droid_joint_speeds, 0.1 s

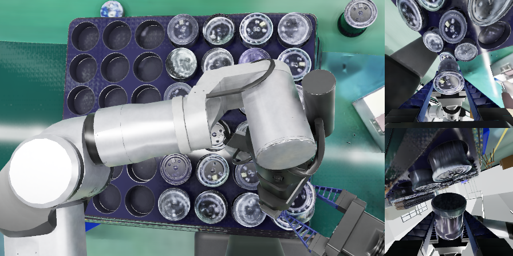R joints 37 -33 0 -135 -103 49 22, 208 -85 212, 46 83 -32, -78 55 29, 63. L joints -96 29 -74 -87 118 81 -44, 221 -81 239, -43 -15 -89, 77 -57 -28, 71. Camera 299 -1 901, 7 16 -98, 0 -99 -16

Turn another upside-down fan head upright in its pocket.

[0.00, 0.00, 0.00, 0.00, 0.00, 0.00, 0.00, 0.47, 0.00, 0.00, 0.00, 0.00, 0.00, 0.00, 0.00, 0.47]
